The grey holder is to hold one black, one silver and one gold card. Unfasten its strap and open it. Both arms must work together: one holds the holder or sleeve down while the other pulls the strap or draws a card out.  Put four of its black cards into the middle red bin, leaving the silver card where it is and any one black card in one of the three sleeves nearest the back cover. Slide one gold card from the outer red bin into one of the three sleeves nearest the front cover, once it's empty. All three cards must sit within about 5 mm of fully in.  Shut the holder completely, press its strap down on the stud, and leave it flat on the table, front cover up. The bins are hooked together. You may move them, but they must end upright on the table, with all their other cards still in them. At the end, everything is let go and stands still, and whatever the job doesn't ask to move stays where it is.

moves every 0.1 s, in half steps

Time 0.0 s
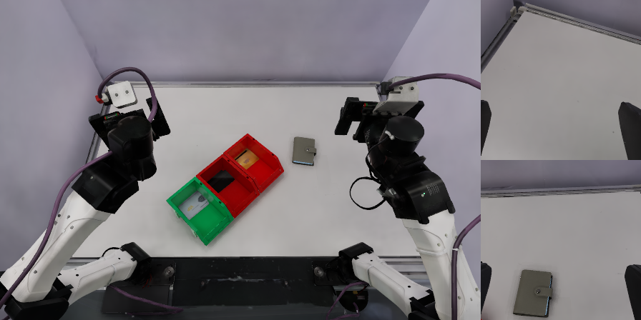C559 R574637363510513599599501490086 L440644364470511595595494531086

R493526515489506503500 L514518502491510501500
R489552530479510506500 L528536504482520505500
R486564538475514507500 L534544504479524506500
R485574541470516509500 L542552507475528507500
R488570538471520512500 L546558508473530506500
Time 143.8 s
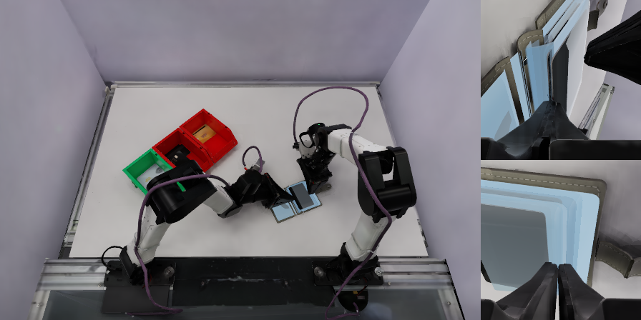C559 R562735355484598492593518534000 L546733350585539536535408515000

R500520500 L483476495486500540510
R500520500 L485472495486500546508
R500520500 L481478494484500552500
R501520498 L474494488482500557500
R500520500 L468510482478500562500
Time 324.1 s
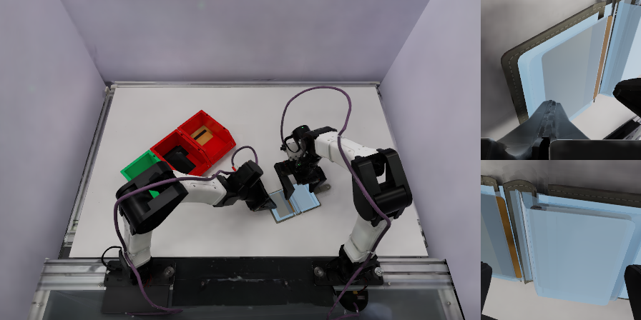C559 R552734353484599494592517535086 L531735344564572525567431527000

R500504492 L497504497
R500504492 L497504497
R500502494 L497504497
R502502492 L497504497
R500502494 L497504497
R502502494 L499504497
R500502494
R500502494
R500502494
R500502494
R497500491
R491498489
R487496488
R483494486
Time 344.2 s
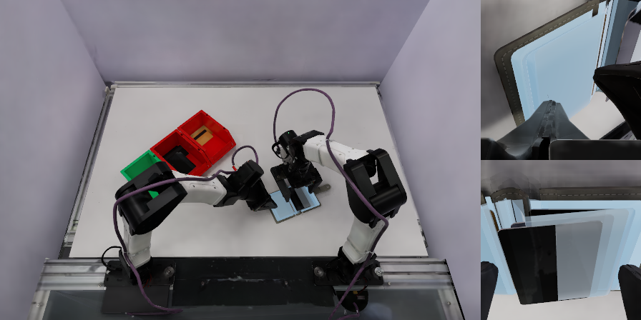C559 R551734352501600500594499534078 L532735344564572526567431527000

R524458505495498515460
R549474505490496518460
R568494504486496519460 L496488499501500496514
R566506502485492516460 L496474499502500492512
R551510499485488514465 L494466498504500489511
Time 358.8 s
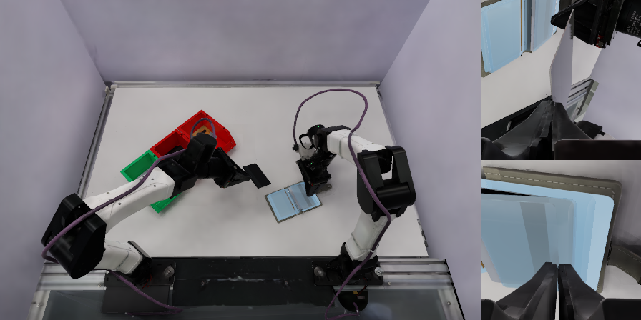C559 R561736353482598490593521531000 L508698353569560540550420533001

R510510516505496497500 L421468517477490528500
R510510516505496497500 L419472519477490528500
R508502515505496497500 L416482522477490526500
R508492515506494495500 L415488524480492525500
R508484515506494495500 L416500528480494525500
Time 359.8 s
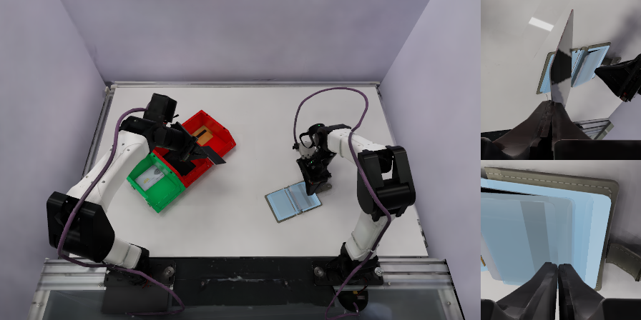C559 R561735354482598490593521531000 L475693368545581537560442555001

R507468513507496498500 L425520539485498516500
R507468511505496497500 L424520541485498516500
R505468510507494498500 L422520543485498516500
R505468512507494498500 L427520538485498516500
R505472512507496498500 L446518525485498514500
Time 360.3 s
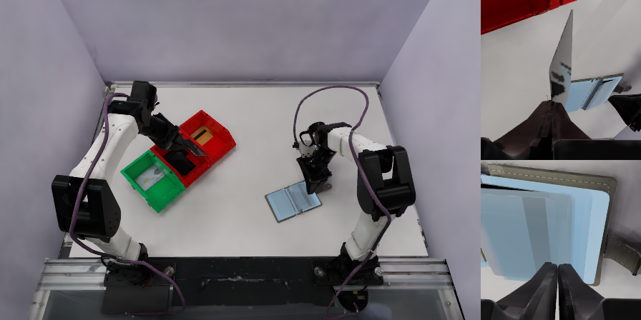C559 R561733355482598490593520532000 L461696377537587534562450560001

R504478508505496497500 L454518519488498513500
R503486503 L459516517488498513500
R502494501 L458516520488498513500
L461516524488496511500
L467516517488498511500
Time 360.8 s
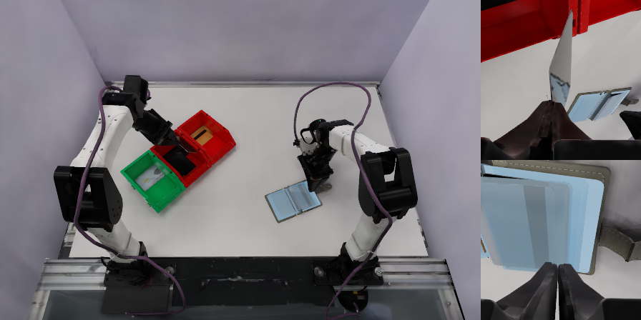C559 R562731355483598491592519534000 L454697381533589531563455563001

L473514513491498510500
L476512511491498508500
L476512511491498508500
L475512513491496508500
L477514514491496508500
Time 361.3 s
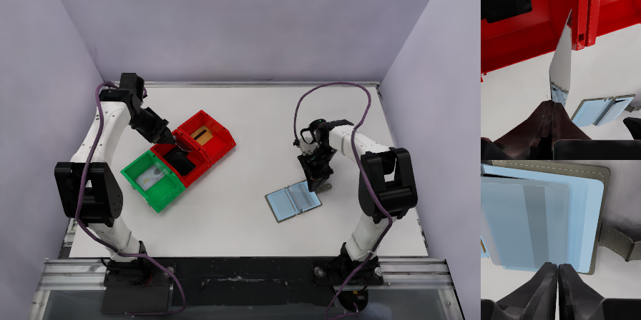C559 R562731355483598491592518534000 L450698383530590530564457564001

L482512509491498508500
L487510508492498506500
L490510505492498506500
L492510504492498504500
L492510504492498504500
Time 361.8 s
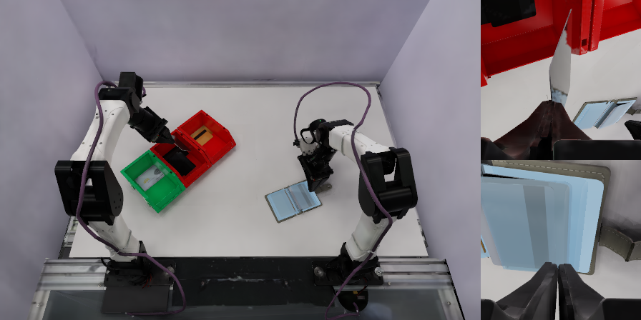C559 R562731355483598491592518534000 L449698383529591529564459564001

L492510504492498504500
L492510504494498505500
L496506501
hold
hold
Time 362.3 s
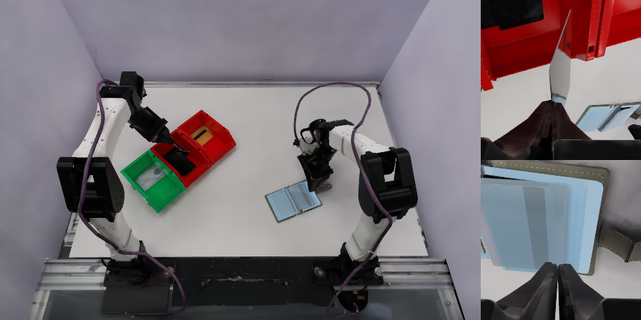C559 R562731356483598492592518534000 L448700384527592527565462566001

hold
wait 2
L504530499
L506560495
L508584494
L509594492
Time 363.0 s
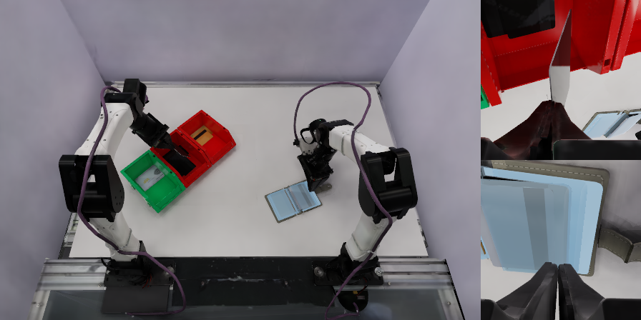C559 R562731356483598492592518534000 L448708382527593524565464567001

L508576502
L505564510509498499500
L505544510507498498500
L506540508
L505540504
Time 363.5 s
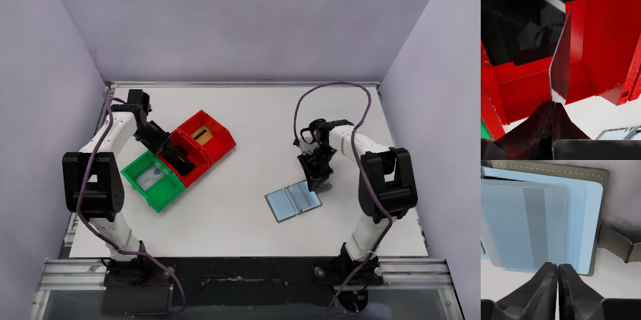C559 R562731356483598492592518534000 L448716383527592527565462566001

L505546497
L506546494
L506542494
L506538495
L506538494
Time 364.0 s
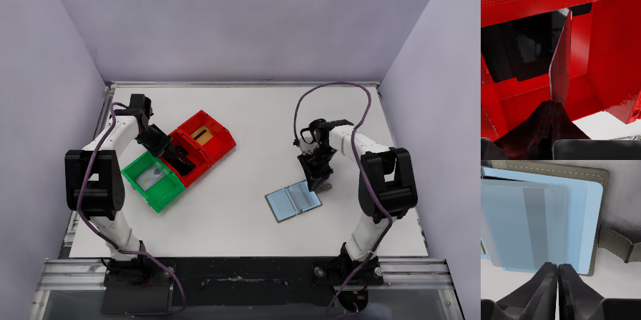C559 R562731356483598492592518534000 L448720383527592528565461566001

L507538492
L507532492
L505526491498500499514
L505520491498500499512
L505520491498500499509
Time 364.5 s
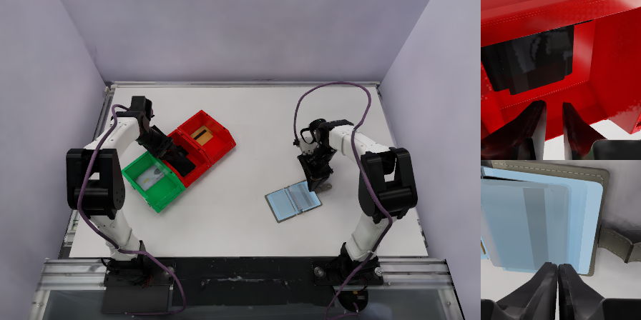C559 R562731356483598492592518534000 L448722384527592528565461565013

L505520489
L505520489
L505518489
L504510495
L504504499
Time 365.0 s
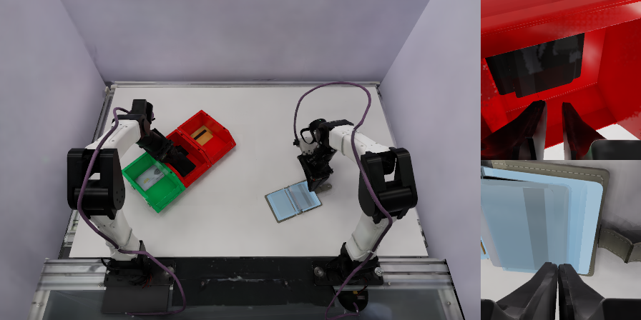C559 R562731356483598492592518534000 L448725382527592527565462566012

hold
hold
hold
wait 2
R499496497497512501540 L501470498
R495494496496522501540 L501440498
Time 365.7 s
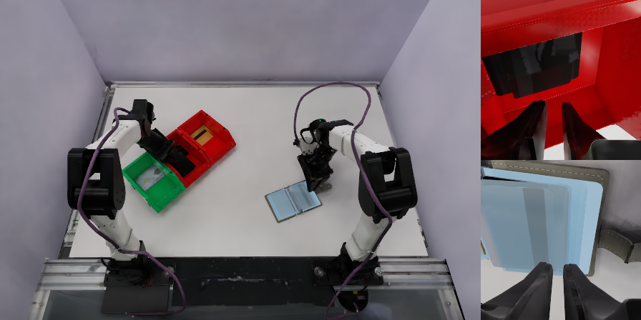C559 R561731356483598492593519533022 L449725382527592527565462566012

R493492496492530500540 L500410500
R493494496494526500513 L500412506
R493492496492530500508 L511402497504500499538
R493490496490534499500 L523400480503502499538
R492488493488538498500 L531390474503504499527
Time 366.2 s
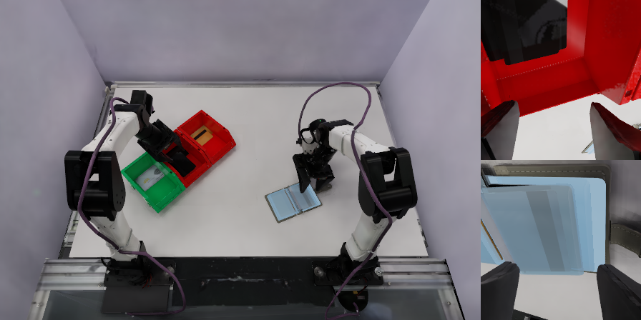C559 R560731355483598491597519518050 L451715381527593524565464567049

R492486493487542500500 L550398467506506500500
R492486493487542500500 L562420456506508500500
R492484493485542500500 L572444445504508501500
R494486494490532499500 L549462457
R494486494490532499500 L545476455499502502500
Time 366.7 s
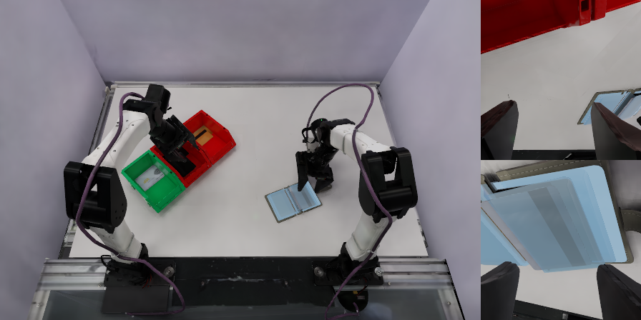C559 R558729354481598490598519497050 L464705375530592525570461560050

R494488492488534498500 L546482452499502502500
R492488491488538498500 L560484443499504502500
R494488492490532499500 L550480455
R492488491490534499500 L550476459504504499500
R493488489487534500500 L550476461504502499500
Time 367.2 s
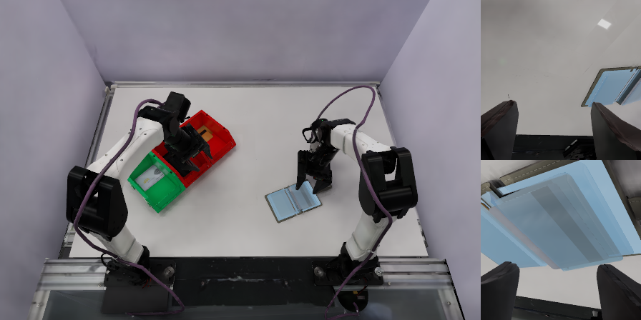C559 R557729354480597488596517480050 L475705366530593521573464558050

R492488487487538500500 L560480454504504501500
R495490488488532498500 L549478463504504499500
R494492486488532498500 L551478465506504500500
R493492483488534498500 L551478465506502500500
R491494481485538500500 L561478458506504500500
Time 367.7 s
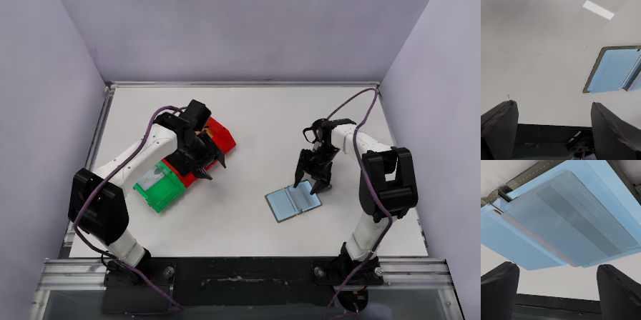C559 R555728354478597488591516463050 L487705358529594518577466554050

R494494479488532498500 L551478465507504498500
R493496477488532498500 L550476467508502496500
R492496479488534498500 L551476472508500496500
R489494480488538498500 L563476465507502498500
R492492485492530500500 L553476470507502498500
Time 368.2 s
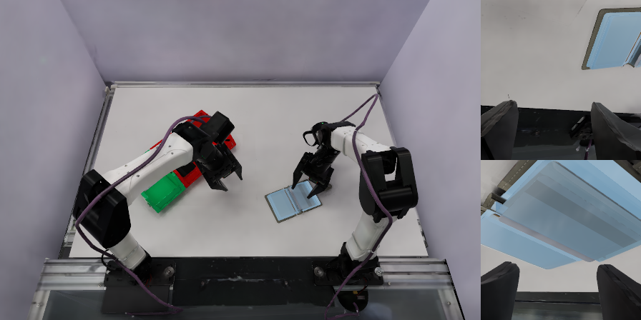C559 R553729352477596484583511446050 L499705348530594516581466549050

R490492486494532500500 L558476476508502496500
R488494486494534500500 L562480484508502496500
R486496483494538500500 L577480480508504496500
R490494486496530499500 L565480487508504496500
R487494488494534498500 L567492494508504496500
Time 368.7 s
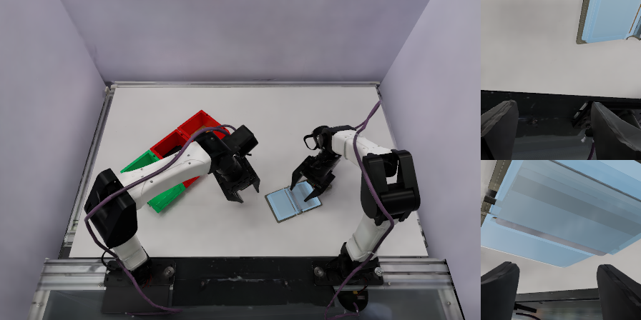C559 R551730350475595484574508433050 L509706340530595513584468544050

R485496489494538498500 L565504501507502498500
R485498487492538500500 L565506508507502498500
R482498484490544499500 L568522509507506498500
R478498485490548499500 L567530514507508498500
R479496485492540500500 L550516522508504496500
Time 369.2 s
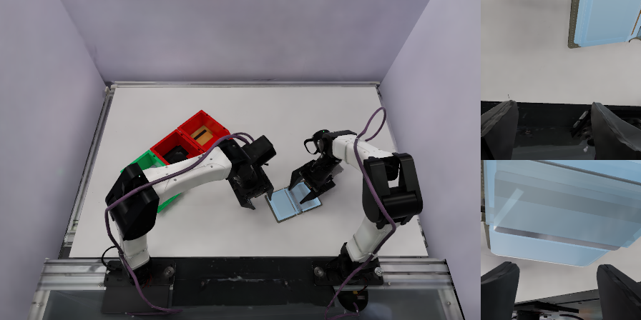C559 R548731348473595484555502417050 L519715337527596510587472541050

R479496487492540500500 L548520527508504496500
R480496490492538500500 L544516528508504494500
R481498488492538500500 L545516531508506494500
R487498488494528498500 L536508526508504494500
R490494491498518499500 L533502523508506496500
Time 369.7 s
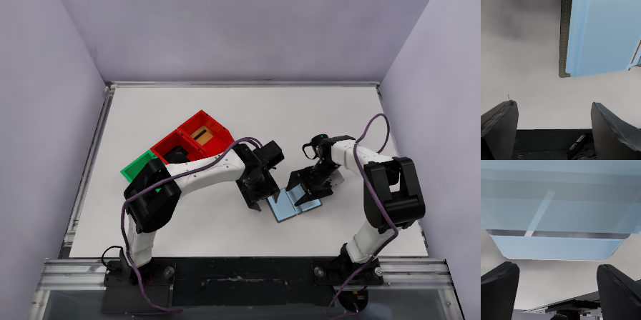C559 R545731347471594485539497408050 L524723339525596509588474540050

R496494492500510500500 L531496522508506494500
R497494491500506500500 L533496521508508494500
R497496489 L528498519508508496500
R497496489 L526496517508508496500
R499496491 L526492518508508496500
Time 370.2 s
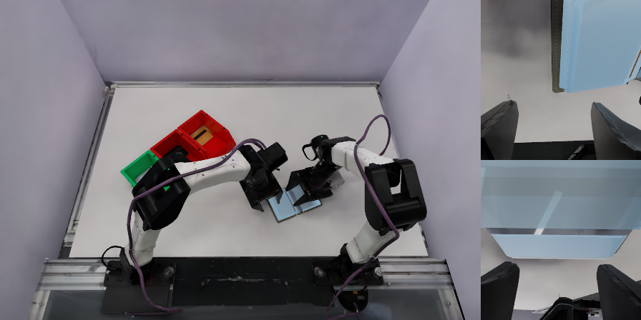C559 R545731347470594486535497407050 L526727340524597508589475539050

R499496496 L526492518508508494500
L526492518508506494500
L522490515508506494500
L519484514508506496500
L519480514508506494500
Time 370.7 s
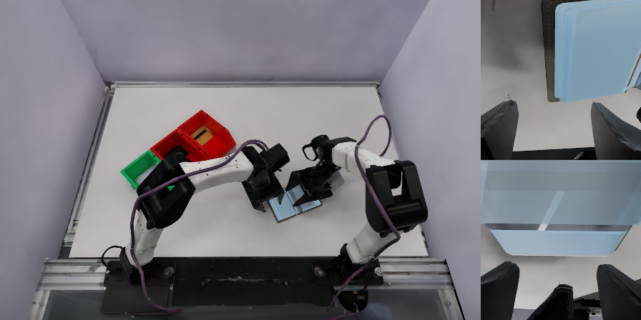C559 R545730347470594487535498406050 L528730341524597508589475538050

L516478515508506494500
L514478515508504496500
L514478515506504495500
L511482512506504495500
L503490505
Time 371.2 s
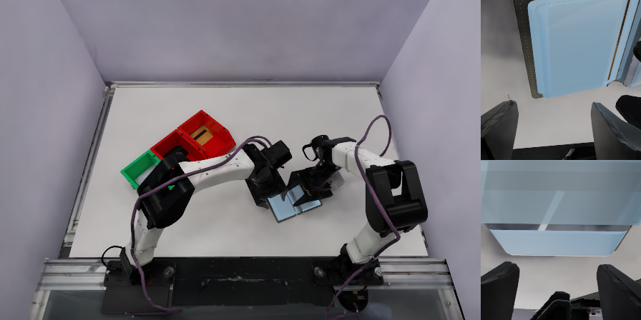C559 R545730347470594487535498406050 L530727343527596510589471535050

L496500501
L496500501
hold
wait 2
R501512498
R503522499
